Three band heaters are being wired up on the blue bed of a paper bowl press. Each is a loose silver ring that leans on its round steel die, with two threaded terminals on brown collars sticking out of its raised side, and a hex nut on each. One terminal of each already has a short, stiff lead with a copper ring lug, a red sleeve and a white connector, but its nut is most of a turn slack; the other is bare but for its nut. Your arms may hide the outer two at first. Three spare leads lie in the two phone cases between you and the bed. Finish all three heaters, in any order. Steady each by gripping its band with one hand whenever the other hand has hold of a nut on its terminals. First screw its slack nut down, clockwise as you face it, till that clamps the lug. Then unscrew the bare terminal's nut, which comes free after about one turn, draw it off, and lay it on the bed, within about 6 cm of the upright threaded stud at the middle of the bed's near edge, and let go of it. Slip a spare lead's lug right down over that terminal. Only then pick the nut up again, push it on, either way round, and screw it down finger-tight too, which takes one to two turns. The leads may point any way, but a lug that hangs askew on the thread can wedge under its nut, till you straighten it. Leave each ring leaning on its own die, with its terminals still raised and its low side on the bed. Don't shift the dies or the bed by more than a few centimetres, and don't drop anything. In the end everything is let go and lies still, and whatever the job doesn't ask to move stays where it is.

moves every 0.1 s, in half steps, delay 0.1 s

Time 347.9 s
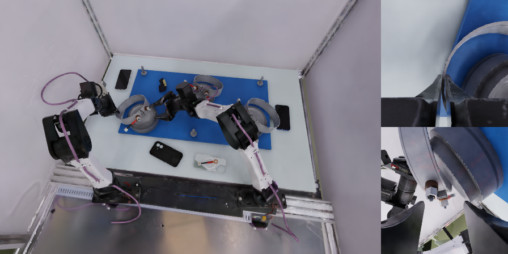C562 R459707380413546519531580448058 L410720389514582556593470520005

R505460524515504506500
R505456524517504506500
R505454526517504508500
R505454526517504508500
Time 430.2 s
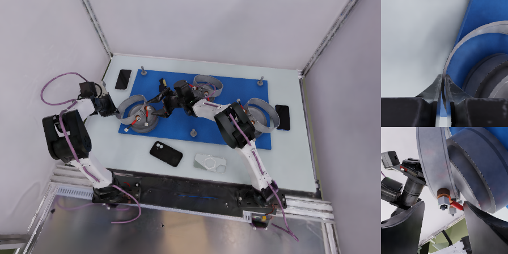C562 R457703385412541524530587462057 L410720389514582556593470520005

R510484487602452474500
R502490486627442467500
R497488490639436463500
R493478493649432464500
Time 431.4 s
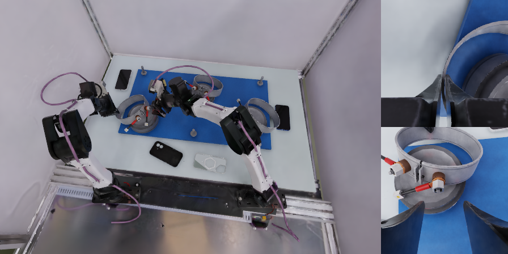C562 R460702384412542523516480597057 L410720389514582556593470520005

R488486497655432463500
R486478500657432465500
R484472500657430467500
R480472488632440476500
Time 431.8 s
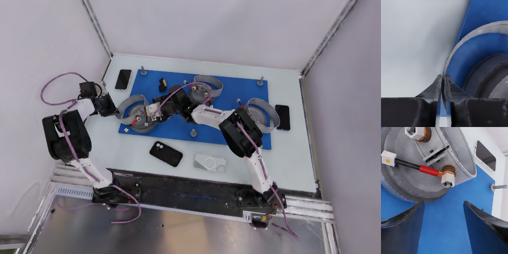C562 R460704384413544523478424561057 L410720389514582556593470520005

R477474477603452484500
R477476475568468492500
R478474481556474495500
R483474492554478496500
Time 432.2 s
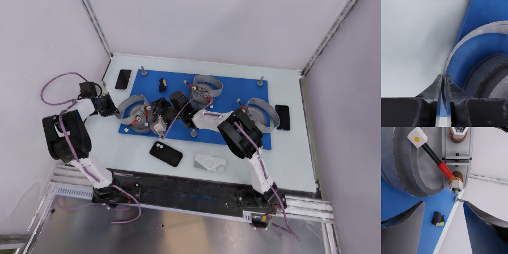C562 R459704382413543523461410520057 L410720389514582556593470520005

R483482494550478494500
R479490490544480495500
R476496487538482495500
R475502489528486497500
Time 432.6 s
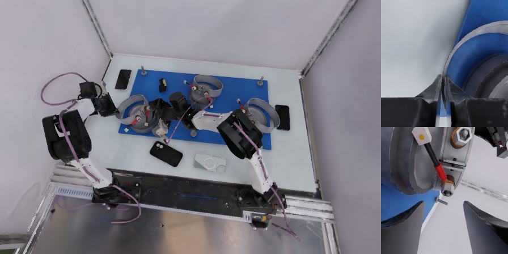C562 R458701383412541524457410497057 L410720389514582556593470520005

R475510491518490498500
R475518489508492499500
R475520491504494500500
R477520493
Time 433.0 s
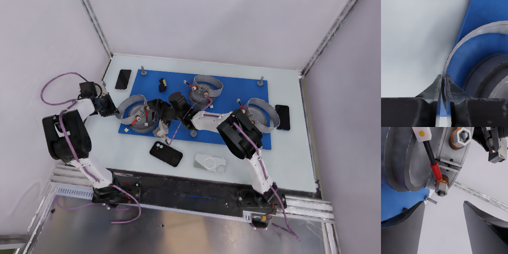C562 R457700382412541524456411488057 L410720389514582556593470520005

R477522495
R479522494
R479522494
R479524494
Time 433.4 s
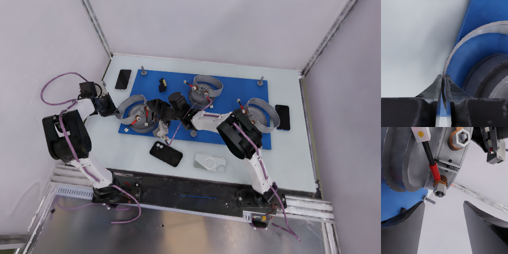C562 R457700382412540524456411487057 L410720389514582556593470520005

R479524494
R483522494
R489516495
R496504500
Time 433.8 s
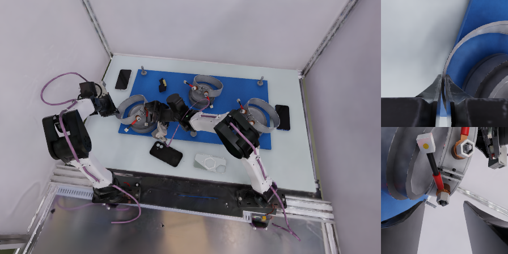C562 R454704381412541523455412487057 L410720389514582556593470520005

R498496502
R500494504
hold
hold
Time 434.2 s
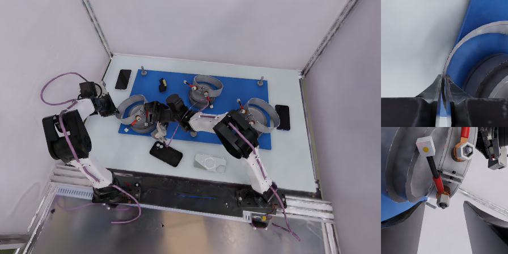C562 R454703382411540523456411487057 L410720389514582556593470520005

hold
R502502502498502500460
R507502505496502500460
R505502505498502500460
